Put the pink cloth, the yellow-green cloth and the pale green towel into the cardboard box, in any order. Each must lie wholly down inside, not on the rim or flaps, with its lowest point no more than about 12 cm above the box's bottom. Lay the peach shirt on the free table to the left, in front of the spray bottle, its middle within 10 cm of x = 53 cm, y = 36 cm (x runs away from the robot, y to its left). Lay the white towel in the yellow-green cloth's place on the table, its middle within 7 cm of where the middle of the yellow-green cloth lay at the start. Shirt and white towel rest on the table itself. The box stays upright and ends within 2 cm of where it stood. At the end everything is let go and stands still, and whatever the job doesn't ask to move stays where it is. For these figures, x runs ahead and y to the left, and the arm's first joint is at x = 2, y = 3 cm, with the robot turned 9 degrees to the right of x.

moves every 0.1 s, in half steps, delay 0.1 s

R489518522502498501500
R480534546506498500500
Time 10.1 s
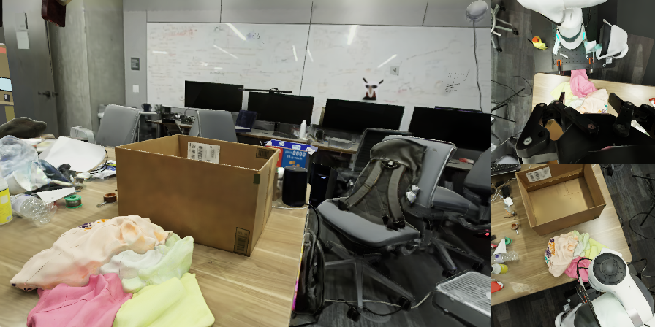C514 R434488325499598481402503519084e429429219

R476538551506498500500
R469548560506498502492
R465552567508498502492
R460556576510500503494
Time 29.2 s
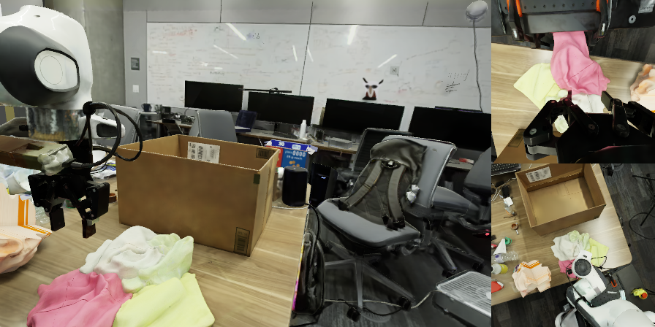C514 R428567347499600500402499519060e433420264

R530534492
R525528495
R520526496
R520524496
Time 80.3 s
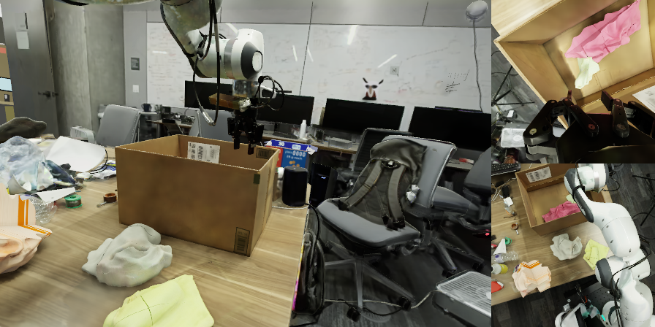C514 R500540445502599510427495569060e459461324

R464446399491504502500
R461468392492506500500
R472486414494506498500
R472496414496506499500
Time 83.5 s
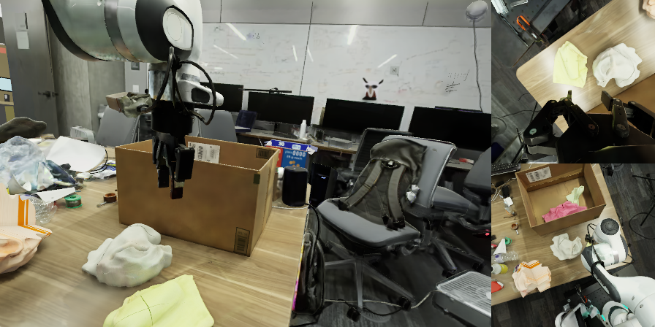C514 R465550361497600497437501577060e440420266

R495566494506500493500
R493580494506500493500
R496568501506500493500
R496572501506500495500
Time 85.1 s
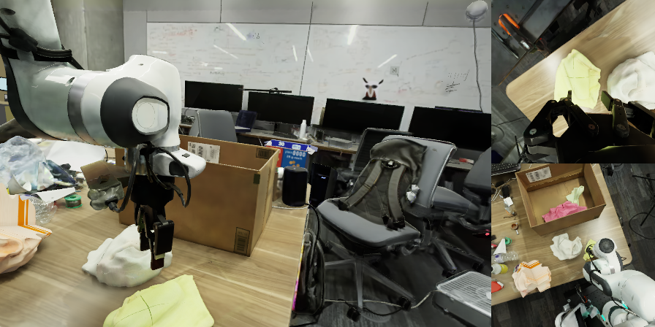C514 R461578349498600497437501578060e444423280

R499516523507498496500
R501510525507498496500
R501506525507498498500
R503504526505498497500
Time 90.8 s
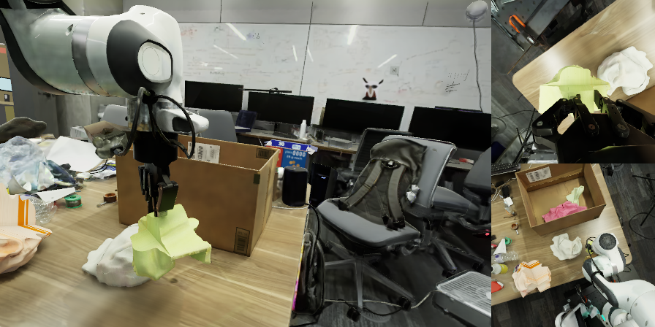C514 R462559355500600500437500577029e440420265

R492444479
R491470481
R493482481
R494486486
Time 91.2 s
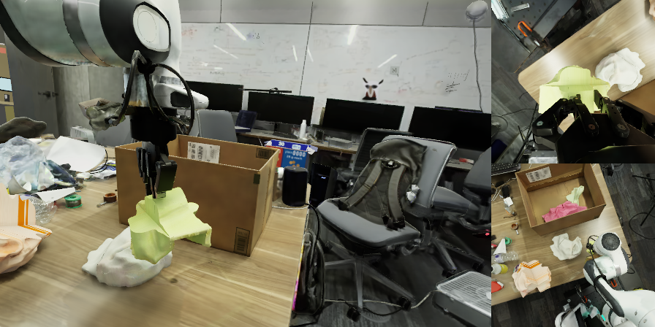C514 R462551353500600500437500577029e438420257

R495488490
R495492494
R495496494
R497500497
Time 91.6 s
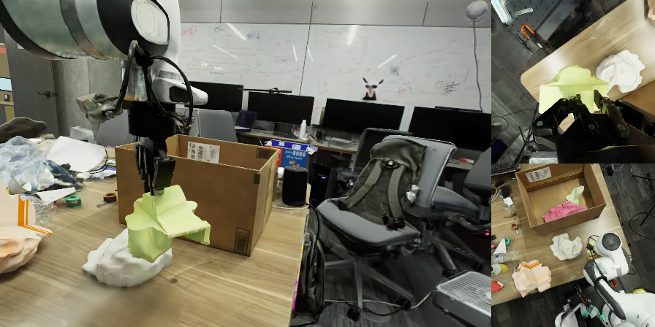C514 R461549352500600500436500577029e437420255

R499502498
hold
hold
hold
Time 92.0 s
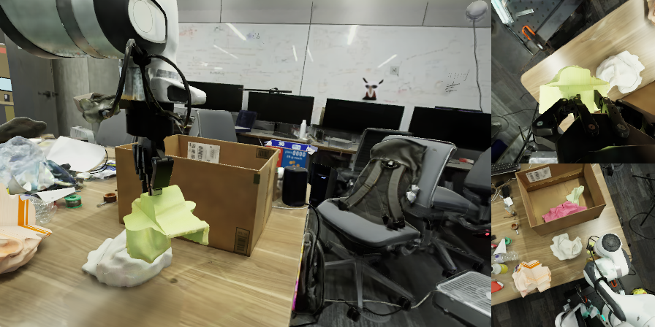C514 R461549352500600500436500577029e437420253

hold
R500468513500496500490
R499432525500494500490
R497388539500490500490
R495354551500486500490
R493342565502484501490
R490342574503484503490
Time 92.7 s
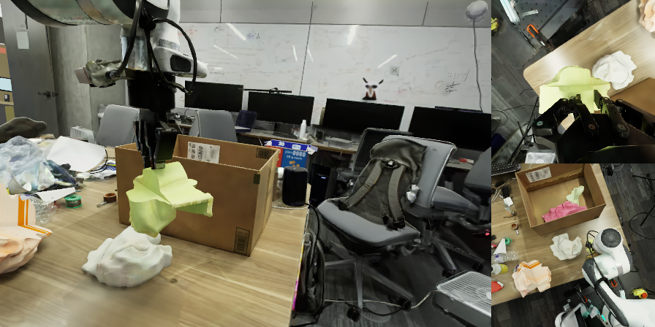C514 R461535356501600500433501574029e436420250

R486358594506484502490
R485376611506484502490
R486410617506486502490
R487442619504488501490
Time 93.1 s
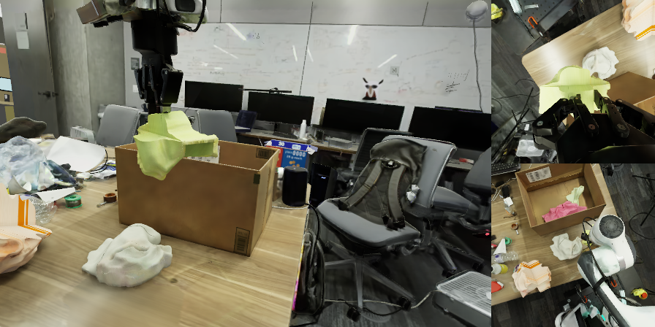C514 R459513367502600506427497568029e435420248

R489466618502490501490
R493484598499492502490
R493494600501492502490
R494498605504494501490
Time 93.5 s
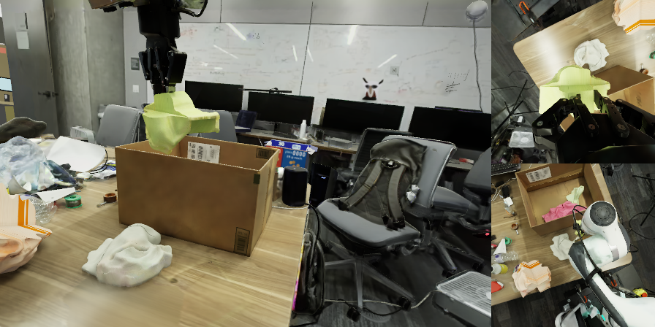C514 R457505380502600510424496565029e437420256

R492498617506494502490
R492500604506494502490
R492504610508494500490
R492508617510494501490
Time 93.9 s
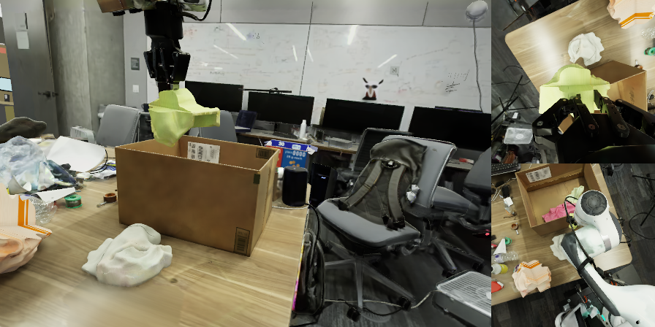C514 R456504391502599512422494563029e438420264

R492510625513494500490
R492512608510496501490
R494512611510496501490
R492512617510494501490
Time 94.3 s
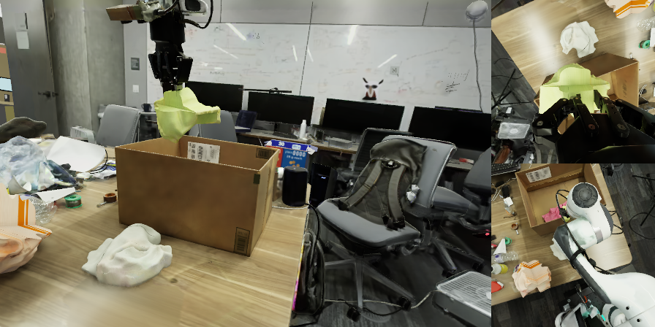C514 R454503403503598518421491560028e439421273

R492510625513494500490
R492512610511496499490
R491514612511496499490
R492514617511494499490
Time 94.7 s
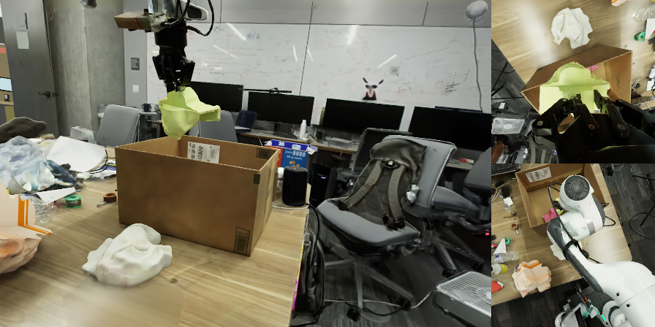C514 R453503415502597523419488558028e439423281

R494514625511494499490
R496514610509496498490
R495516613511496497490
R495518620511494497490
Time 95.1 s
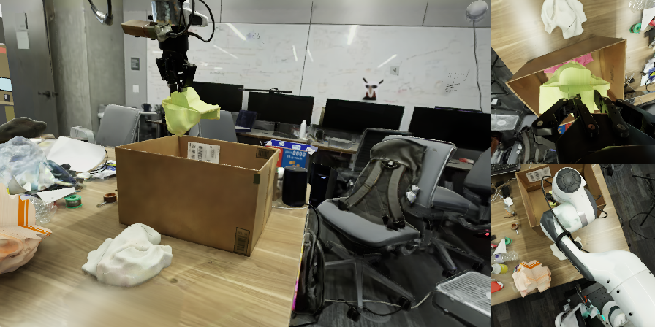C514 R451503428502596528418485556028e440427290

R493516627514494496490
R496518611511494497490
R497526614510494495490
R498532616510494495490
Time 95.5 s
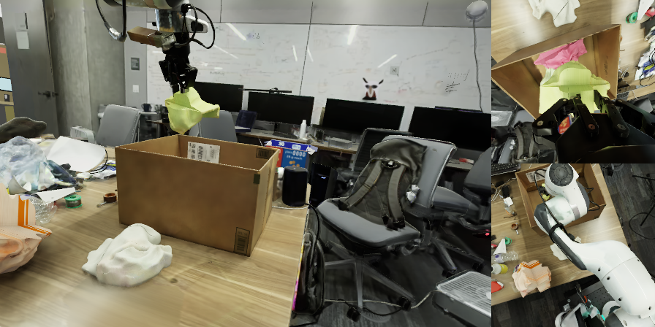C514 R450503440501594533417482553028e441431298

R496534624512494495490
R496534610510496495490
R497548606510496495490
R497560606508496494490
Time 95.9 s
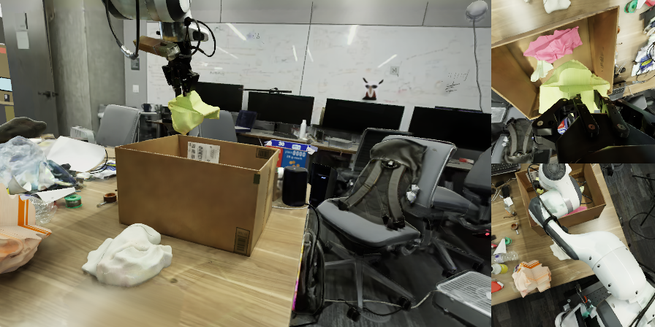C514 R448505452501593537416481551028e441437307

R498570610510496495490
R498564596507496496490
R499578585506496495490
R500588575504496495490
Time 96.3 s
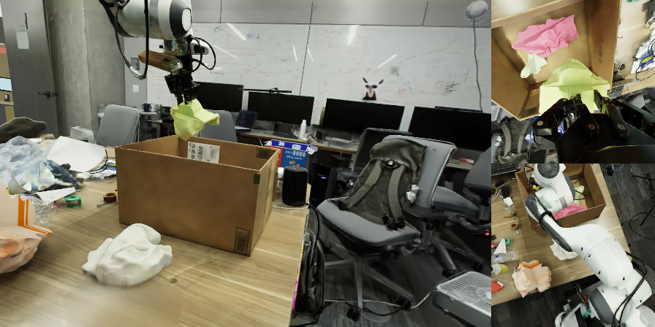C514 R447512462501592540415479549028e441445316

R501598571504496495490
R500586563504496495490
R501592552504496495490
R502598542502498494490
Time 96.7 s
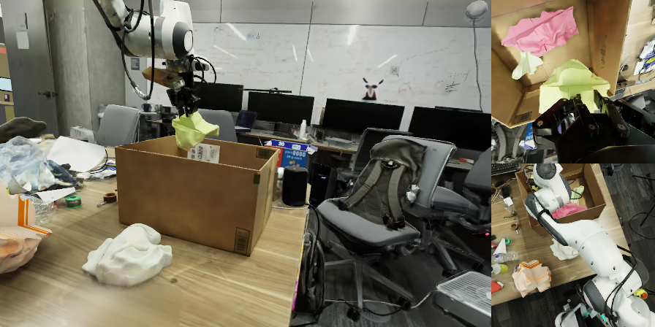C514 R447523468500592540415479548028e441452322

R502608536
R503594532499498496490
R504598528
R505600525499498496490
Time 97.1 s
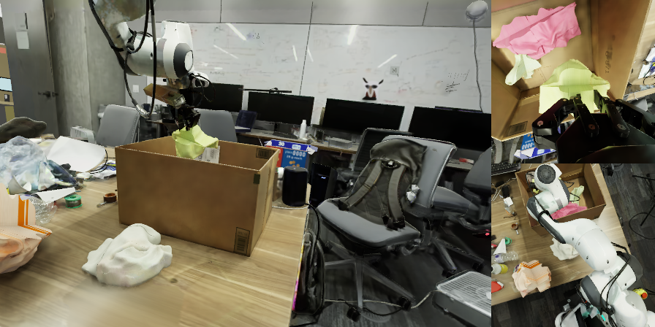C514 R446535470500592539415480548028e441458326

R504610522499498496490
R504596520
R506600521499498496490
R506604521497498495490
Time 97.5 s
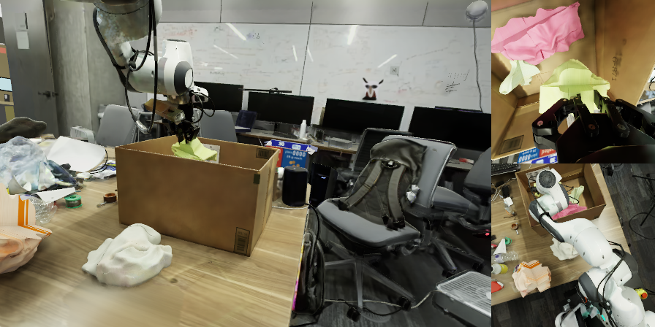C514 R446547470500593537415481548028e442463329

R506612521
R508596521
R508602521500498494490
R508598521500498494490
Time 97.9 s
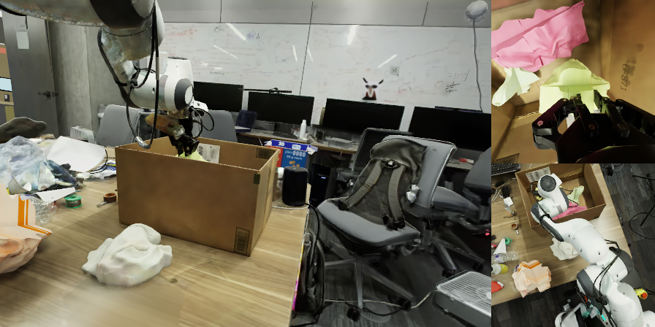C514 R446559470499594535415482549028e442469332

R509596519500498494490
R506580521500498494490
R507572519502498494490
R507564519502498494490
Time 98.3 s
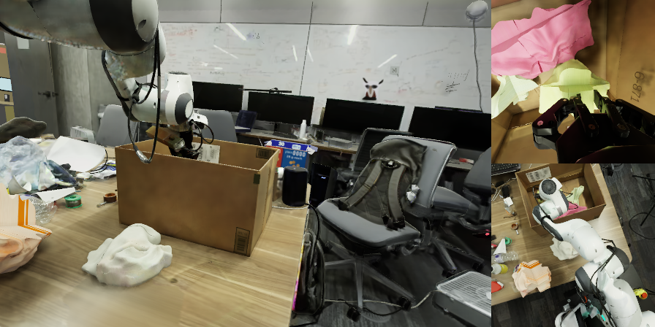C514 R446569470499594533415482549028e442475334

R507560519502498494490
R507552517504498495490
R506548516504498493490
R506546514504498493490
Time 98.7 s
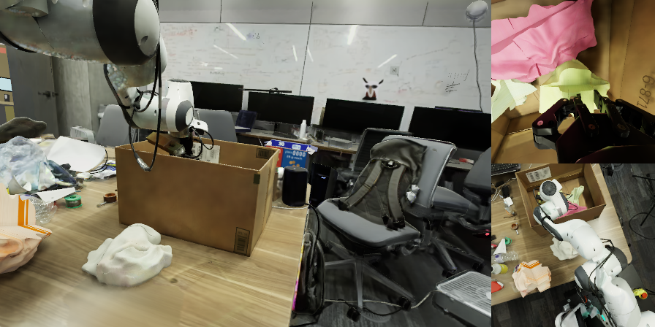C514 R446574471499595533415482549028e442479335

R507546512504498493490
R507546512504498493490
R507548512504498493490
R505544512502498494490
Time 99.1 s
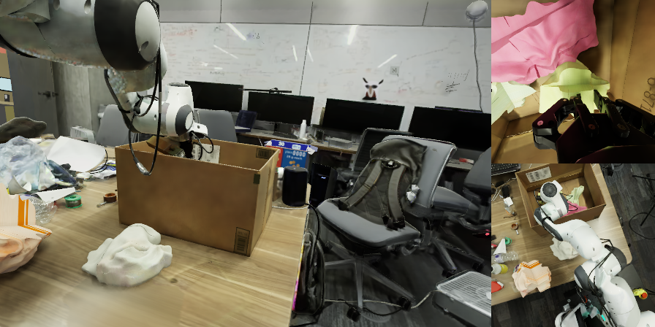C514 R446576471499594533415482549028e442480336

R505538512502498494532
R505532512502498494532
R505528512502498494532
R505528510502498494522
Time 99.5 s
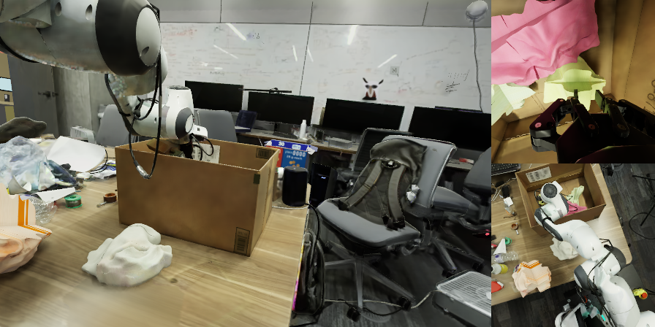C514 R446578471499594534415482549042e442482336

R504528507502498494513
R504528507502498494500
R502520507
R502510507
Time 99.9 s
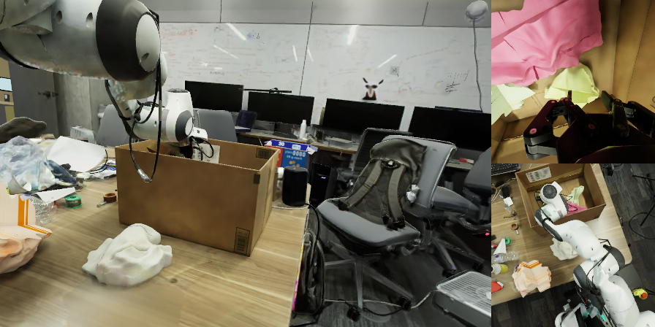C514 R447581472501594534414483548059e442484337

R501500504
R502494501
R502492499
R501494496
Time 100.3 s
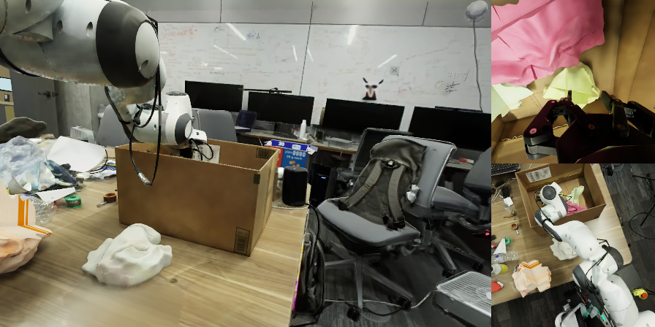C514 R447582473502594535414484548059e441486337

R501498496
R500498494
R500498494
R500498494
R500498494
R500498494
R500498494
R500498494
R500498494
R500498494
R499500496
hold
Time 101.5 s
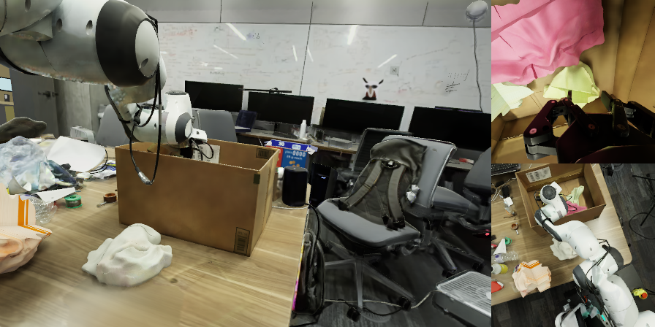C514 R447582473502594535414484548059e441485337

hold
hold
hold
hold
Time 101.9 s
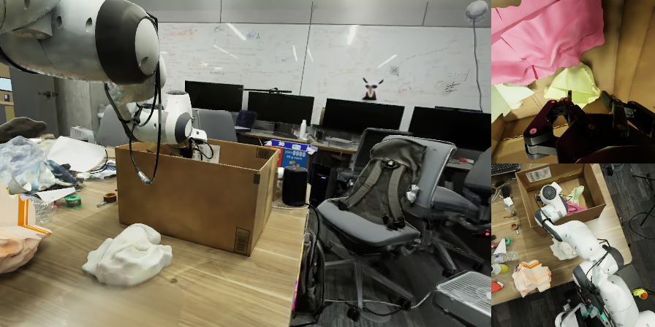C514 R447582473502594534414484548059e441484337

hold
R499466502
R499432502
R498390499
R498360493496500501500
R495346482491500502500
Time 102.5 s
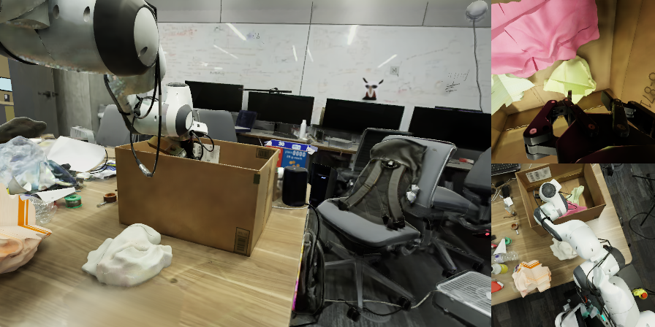C514 R447572474502593536414483548059e441480336

R494342473489500501500
R487348461485500502500
R481356451482500503500
R477376424479498502500
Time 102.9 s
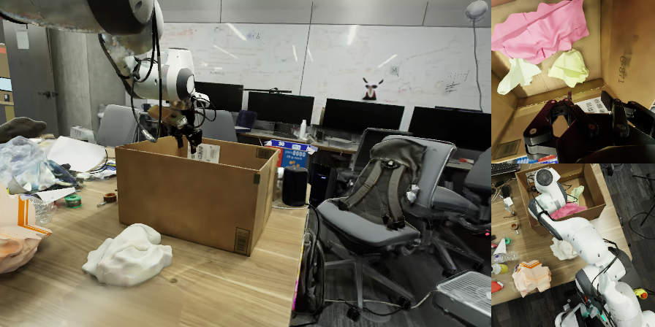C514 R448548472502594533414485549059e441468332

R473392402478498504500
R475428390479496502500
R474454384480496502500
R477474382483494501500
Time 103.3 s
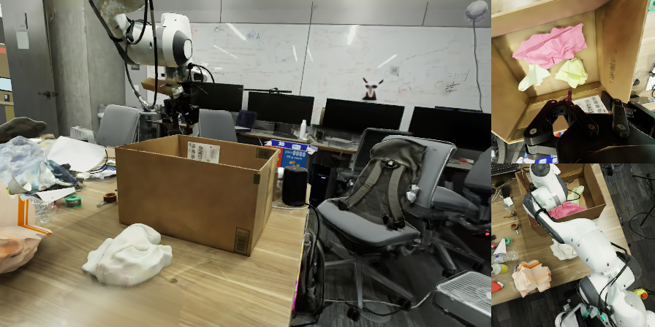C514 R446531461502597525414489549059e440456325

R480490408487496502500
R482496407489494503500
R483498405489494503500
R483498397491492503500
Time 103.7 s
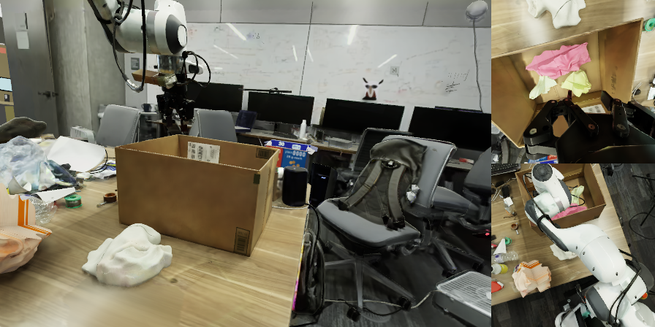C514 R444529448502598518413492549059e440445317

R484494420493492502500
R483492418495492503500
R483492418497490503500
R483494409495490503500
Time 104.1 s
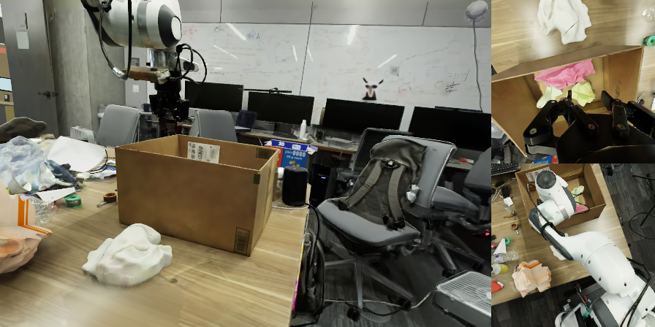C514 R443529435502599512413496549059e439438309

R485492431499492504500
R486490429499492504500
R485490425499490504500
R484490416496490505500
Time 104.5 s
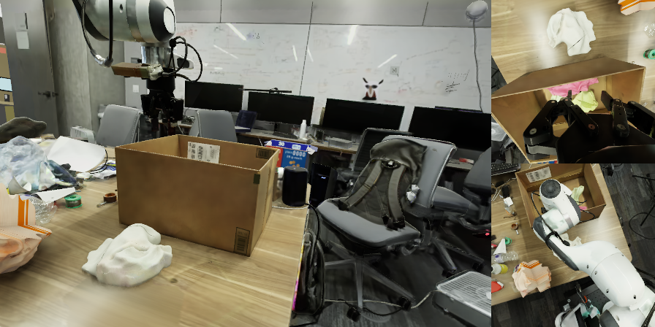C514 R442529422502600509412498547059e439432300

R486490435498490506500
R485492433498490506500
R483498430498490506500
R484502420496490505500
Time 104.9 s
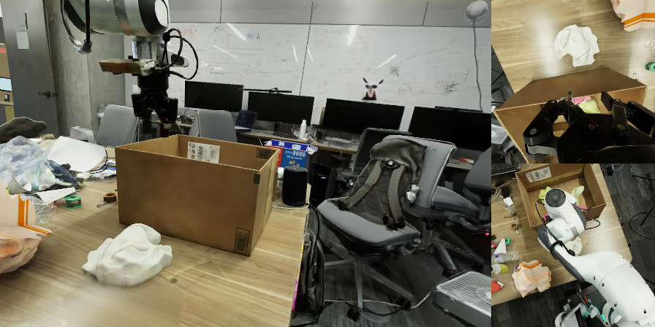C514 R441529410502600505411500545059e438427292

R486500442498492506500
R485510445501492504500
R485522445501492504500
R485536439500492506500
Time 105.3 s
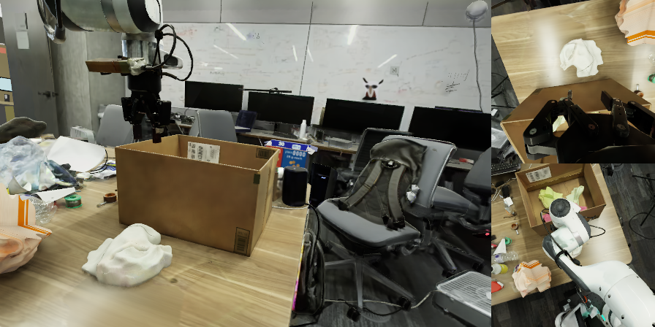C514 R440532398502600501410502543059e438424285

R487526459500492506500
R488538469503494505500
R489548480503494505500
R489564482503494505500
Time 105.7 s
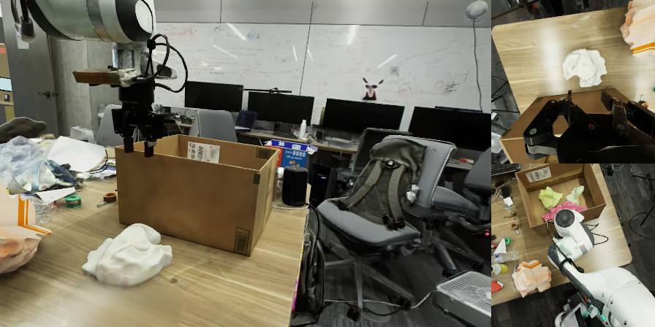C514 R439539389502600498409502542059e437423280

R492550493503494505500
R493558504505494506500
R493566517505496506500
R495582524505496506500
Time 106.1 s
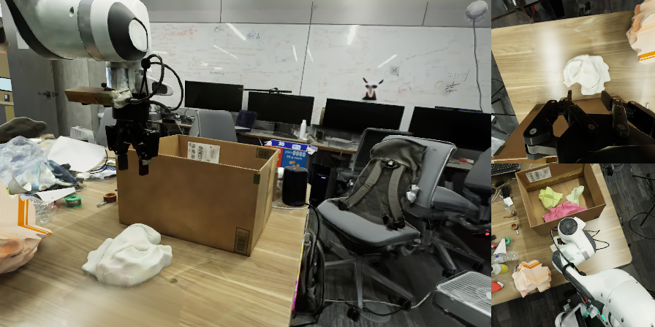C514 R438548383502600498409502541059e437423281

R496568528503496505500
R497572532503496503500
R497570537503496503500
R499568537503496503500
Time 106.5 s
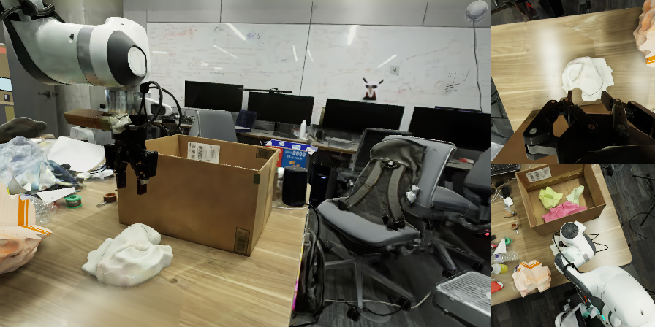C514 R438559382501600498409502541059e438425286

R499564537
R501548538
R504540537
R504532537504496501500
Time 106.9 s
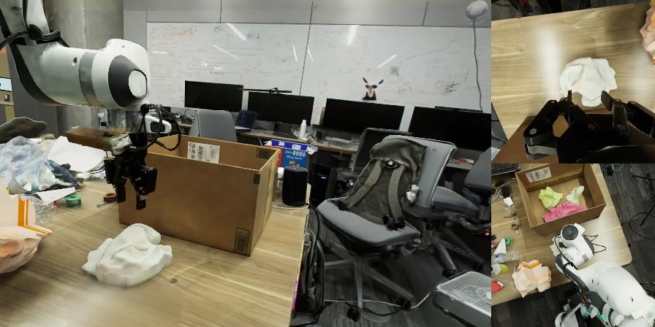C514 R437568382500600497409501541059e438427292

R506528537506496500500
R506526537504496499500
R506524535
R506524535
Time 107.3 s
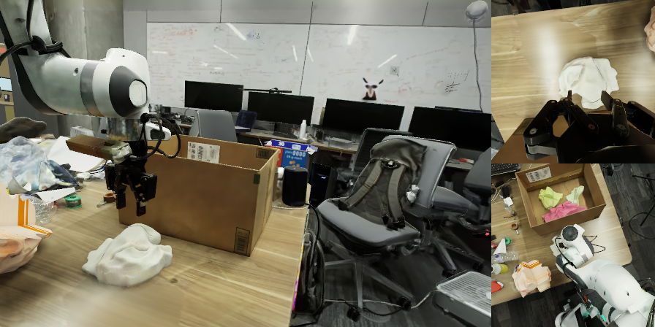C514 R437572382500600498408501540059e438429295

R506524537
R506520537
R506516537
R506510537
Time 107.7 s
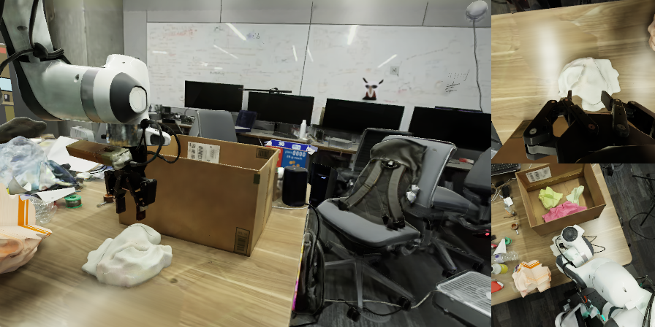C514 R437574382500600497408501540059e439430296

R506506537
R507504538
R507504538
R506504535
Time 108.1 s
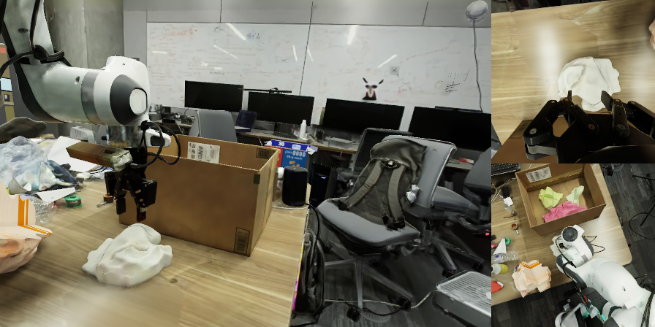C514 R437575382500600498408501540059e439430297

R504504528
R501504519
R500504508
hold
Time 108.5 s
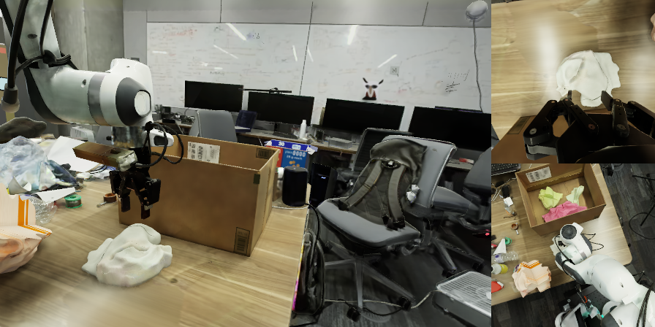C514 R438576386500600499408500540059e439431299

R499498496
R499496496
R499494496
R499496496
R499496496
R499496496
R499496496
R499496496
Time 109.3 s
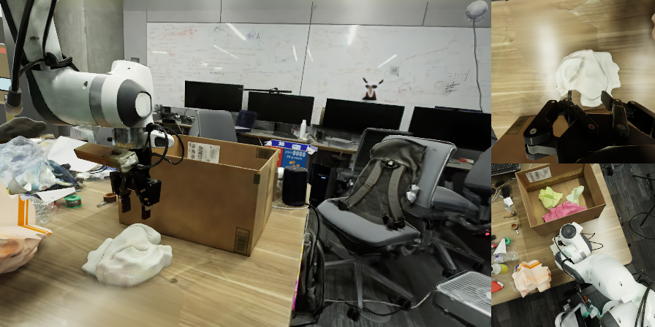C514 R438576387500600499408501539059e439432301

R499524496
R497552495
R497582497
R496606499
R498596501
R496594505
